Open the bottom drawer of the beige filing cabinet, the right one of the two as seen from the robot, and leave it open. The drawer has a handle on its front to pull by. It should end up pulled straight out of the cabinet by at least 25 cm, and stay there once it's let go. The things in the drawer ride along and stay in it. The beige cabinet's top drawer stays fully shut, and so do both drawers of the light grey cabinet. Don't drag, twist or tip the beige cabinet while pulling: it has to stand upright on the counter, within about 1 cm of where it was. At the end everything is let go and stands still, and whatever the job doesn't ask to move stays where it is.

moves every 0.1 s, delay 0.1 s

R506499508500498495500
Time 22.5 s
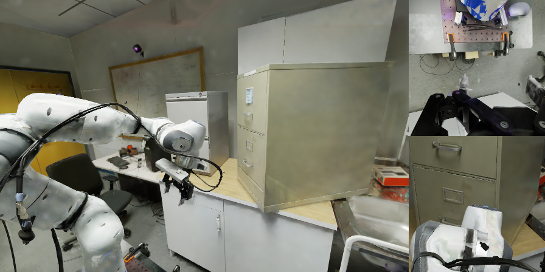C514 R460608402464593498423472557081e391521334

R512498516499495489500
R520496527498492483500
R525494535497490478500
R521495530497492482500
R524494532497492482500
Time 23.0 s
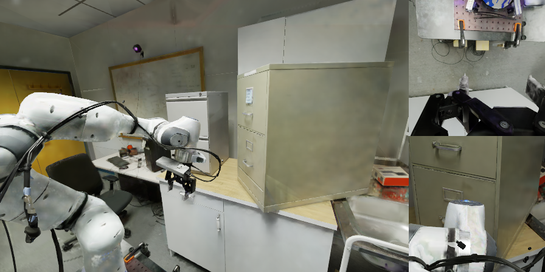C514 R465608407476597496417482552081e390521334

R528494534497493482500
R529494534497493483500
R531493538497493483500
R533492541497493482500
R532492540497493483500
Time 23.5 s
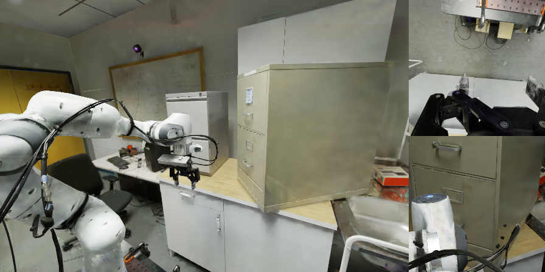C514 R473606420501600494409504542081e391520338

R532493541496493482500
R533493543496493482500
R531493540497494483500
R532493542497493483500
R534493543498493482500
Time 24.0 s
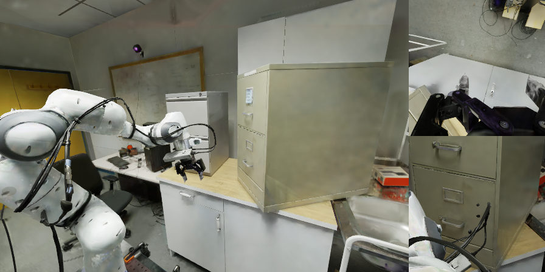C514 R484604432524597492409525533081e395517345

R533493541498494483500
R534493542498494482500
R536493542498493482500
R535494539498494483500
R537495540498494483500
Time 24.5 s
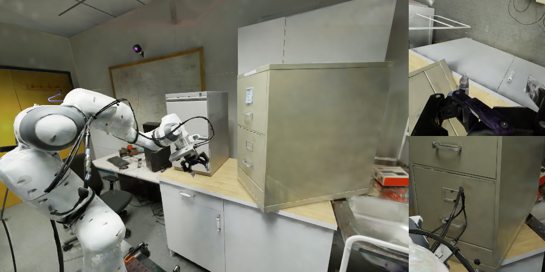C514 R494602445546589494414546523081e399516353

R539495541498493482500
R537495540498494483500
R538496541499494482500
R540496542499493482500
R538496540500493483500
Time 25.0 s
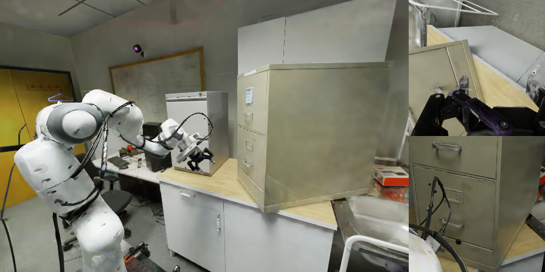C514 R504600456563578497423563514081e404515361

R539497540500493483500
R541498541500493482500
R539498539500493483500
R541500540500493483500
R544500540500492483500
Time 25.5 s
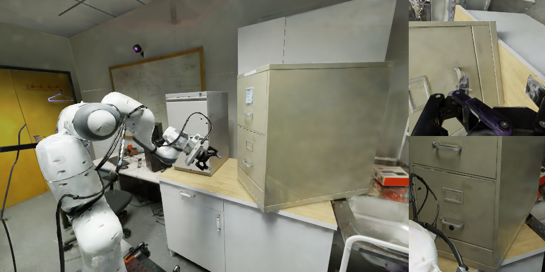C514 R517599468581559503441581505081e412516371

R542501538500492484500
R540502534500492485500
R536503530501493486500
R533502525501494487500
R529501521501495489500
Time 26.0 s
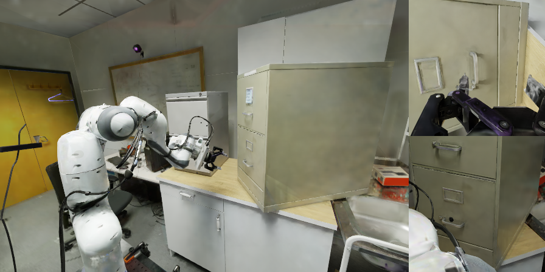C514 R528600477590543510457590498081e421518379

R523500516501497491500
R520499513501498492500
R518498511501498493500
R518498509501498493500
R518499508501499494500
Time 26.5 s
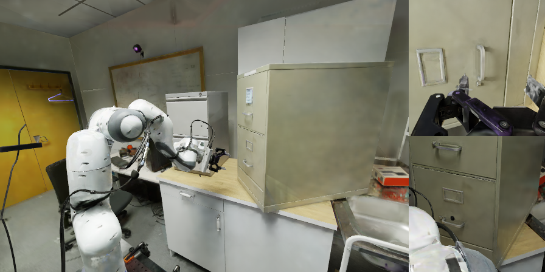C514 R535601481593533515467594495081e425520383

R518499508501499494500
R518500508501499494500
R516499508501499495500
R513499507501499496500
R511498506501500497500
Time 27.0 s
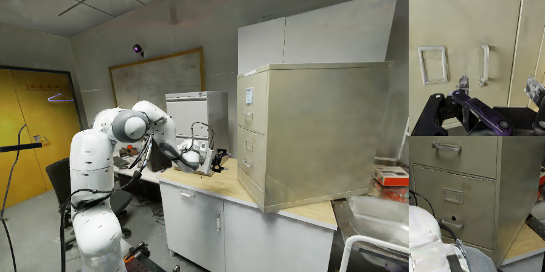C514 R538602482594529517472596494081e427521385

R509497505501500497500
R508497505
R508497505
R507499504
R505500503
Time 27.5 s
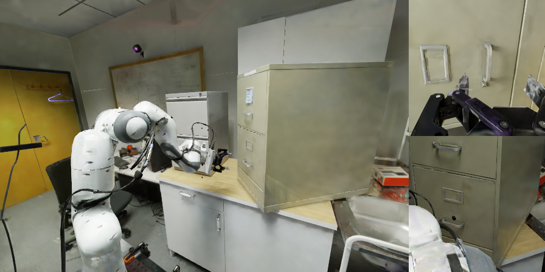C514 R539601483595527518474596494081e428522386

R503500502
hold
hold
hold
hold
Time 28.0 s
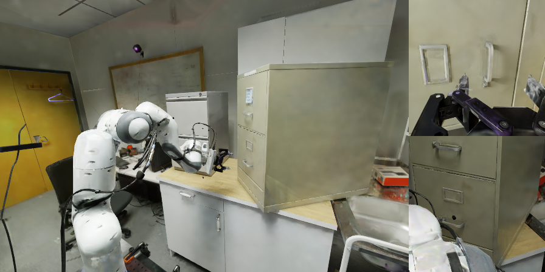C514 R541601484595526518475597495081e430522387

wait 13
R499500498
R513503501
R526506505
R537509508
R542513513
R542517517
R536517517501498503500
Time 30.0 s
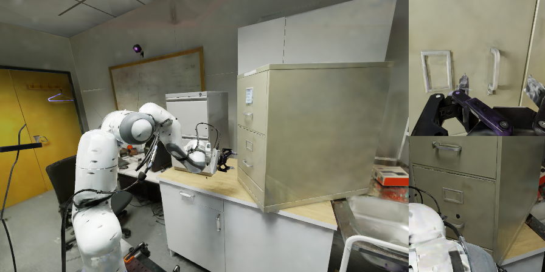C514 R547601483596524516477597495081e432524388

R531516516501498503500
R527514515501498503500
R524512513501498503500
R521511512501498503500
R520511511501498502500
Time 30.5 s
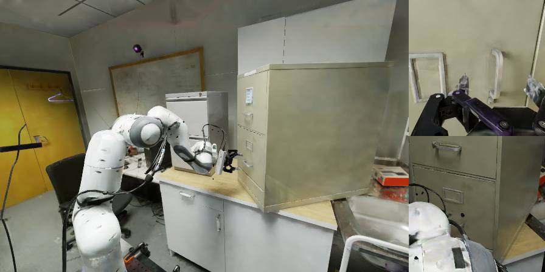C514 R556604485596525516476597495081e438528393

R517510510501498502500
R517510510501498502500
R517510509501498503500
R516510509501498503500
R514509508501498503460
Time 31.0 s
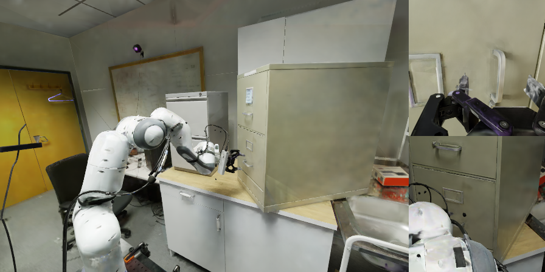C514 R559604486596524516476597495081e440529394

R511509507500498502460
R509508507500498502460
R508508507500498502460
R508508506500498502460
R508507505500499502460
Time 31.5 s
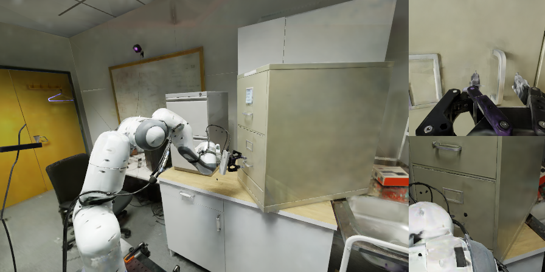C514 R560605487595525517476597495051e441530394

R506505504500499502460
R503503504500499501466
R500500503500500500475
R499497502500500500484
R499495502500500499487
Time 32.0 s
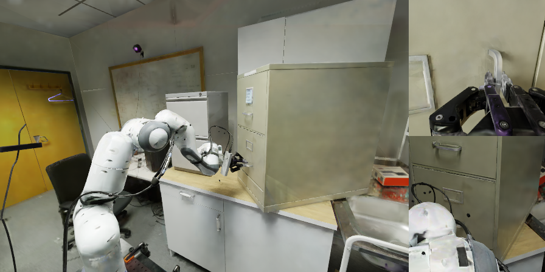C514 R563608488595527518473596496012e443532395

R499495502500500499487
R499495502500500499487
R499495502
R499495502
R499495502
R499495502
R499495502
R499495502
R499495502
R499495502
R499495502
R499495502
R499495502
R499496502
R492495500
R486495499
R471495496
R457496493
R456496493
R442496490500500502490
R432496488501499503490
R423496486502500504490
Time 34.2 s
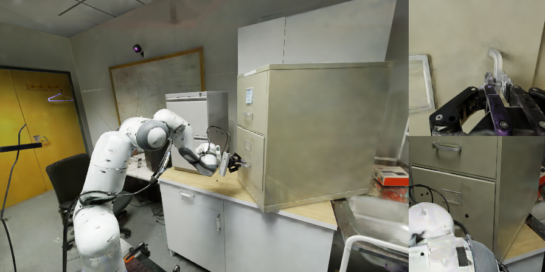C514 R559608487595527518474596495012e441530394

R417496485502500503490
R427496487502500502490
R426495486
R426495486
R423495485
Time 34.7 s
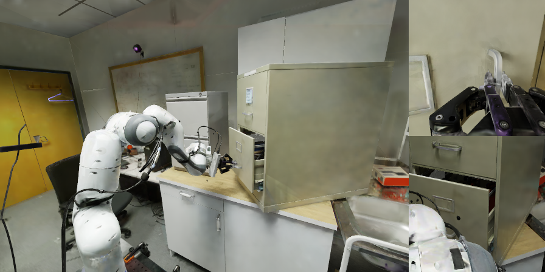C514 R544608484594529518472596495012e433525390

R419495484
R431495487
R430495486
R429495486
R425495485
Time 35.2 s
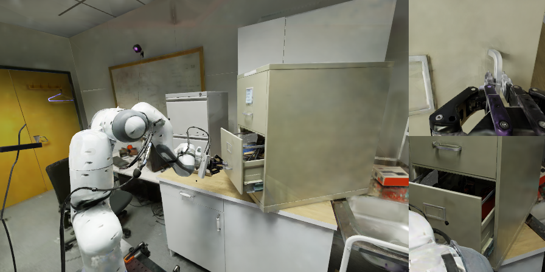C514 R531608482594529518471596495012e426521385

R421495484
R418495483
R431495486
R430495486503499500490
R433495486503499500490
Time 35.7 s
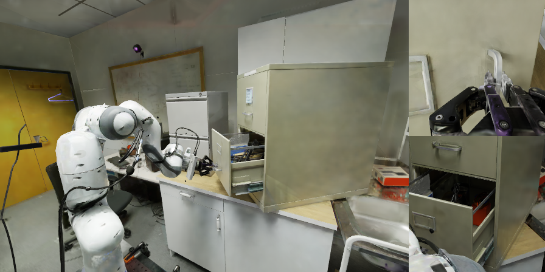C514 R513608479594530517470595495012e417518380

R442494488503499499490
R444494488503499499490
R447494488503499499490
R449494489503499499490
R452494489503499499490
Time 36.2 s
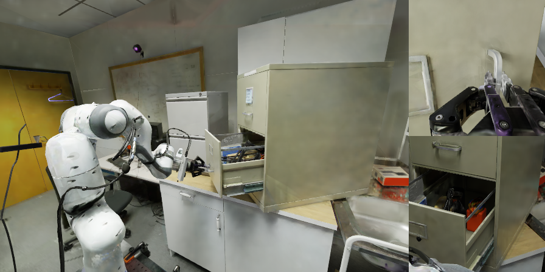C514 R502608477594530517470595495012e412516376

R455494490503499499490
R459494491503499499490
R462494491503499499490
R463494491503499499490
R464494492503499499490
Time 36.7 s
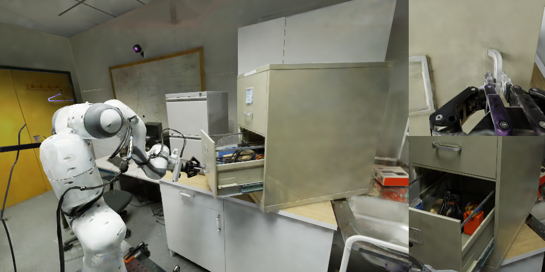C514 R496608475594531517470595495012e409516374

R464494491503499499490
R466495492503499499490
R469495492503499499490
R472495493503499499490
R474495493503499499490
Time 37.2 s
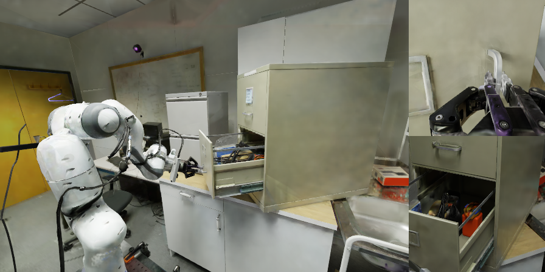C514 R493608475594531517470595495012e408516372

R475495493503499498490
R475495493503499498490
R475495493503499498490
R475495493503499498490
R475495493503499498490
R475495493503499498540
R474494493503499498540
R475494493503499498540
R484496485502502499540
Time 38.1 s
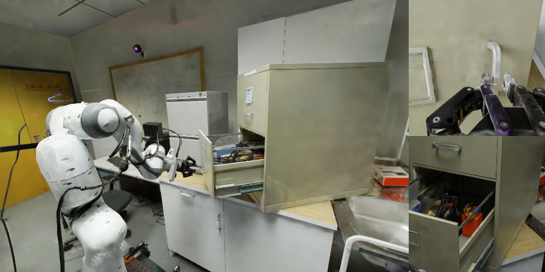C514 R488607478593530520470595495026e407515372

R489497478501504499540
R489497479500504499540
R486494482499503499534
R484493484499502499526
R485492484498502499518
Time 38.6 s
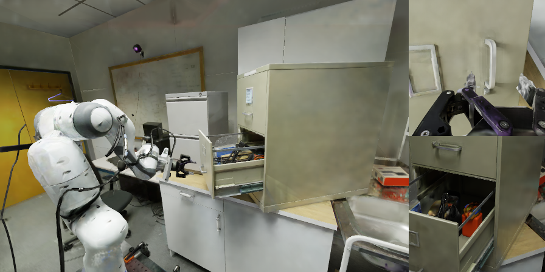C514 R482605476593529521471596498067e403515368

R489493484498502499510
R488490484497502499500
R487487484497502499500
R491490485496502499500
R495493486496502499500
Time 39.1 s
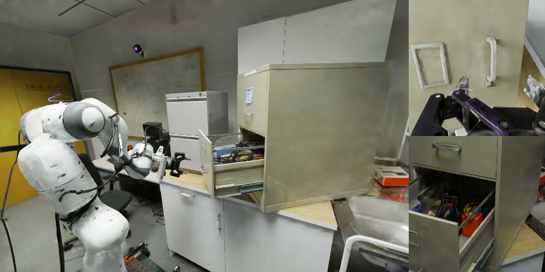C514 R475601474593529522470596499081e400515363

R501498487496503499500
R504502488496503499500
R504504489496503500500
R504504490496502500500
R503503492497502500500
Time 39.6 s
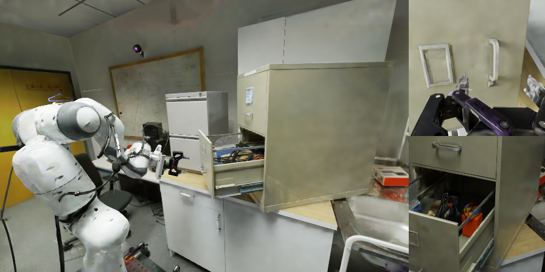C514 R474600473594529520471596499081e398515361

R503501495
R502500497
hold
hold
hold
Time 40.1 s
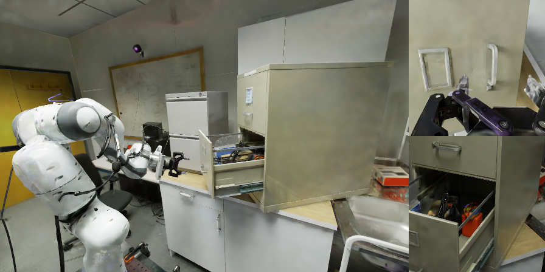C514 R475600471594529518471596497081e398515361

hold
hold
hold
hold
hold
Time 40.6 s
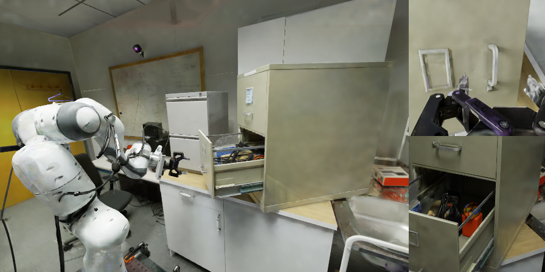C514 R475600471594529518471596497081e398515361

hold
hold
hold
hold
hold
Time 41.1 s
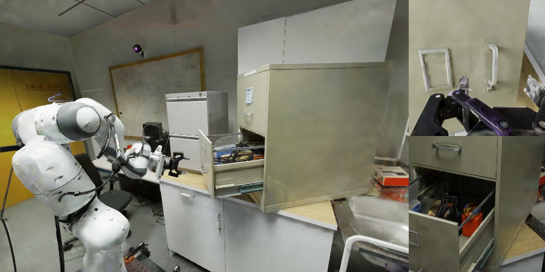C514 R475600471594529518471596497081e398515361

done
